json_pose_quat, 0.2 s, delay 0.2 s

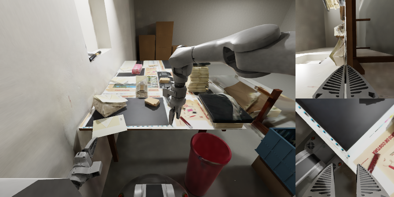R 339 -136 73, 1 0 -100, 72 -70 0, 69. L 251 347 6, 100 0 0, 0 0 -100, 1. Base. Camera -235 26 576, 86 1 -51, 0 -100 -1
{"right": {"position": [0.339, -0.136, 0.073], "rotation": [0.001, 0.922, 0.388, 0.002], "gripper": 0.069}, "left": {"position": [0.251, 0.347, 0.006], "rotation": [0.499, -0.501, 0.501, -0.499], "gripper": 0.001}, "base": [0.000, 0.000, 0.000]}

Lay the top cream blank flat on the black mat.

{"right": {"position": [0.345, -0.129, 0.077], "rotation": [-0.003, 0.919, 0.395, -0.001], "gripper": 0.068}, "left": {"position": [0.253, 0.344, 0.005], "rotation": [0.497, -0.499, 0.503, -0.501], "gripper": 0.000}}
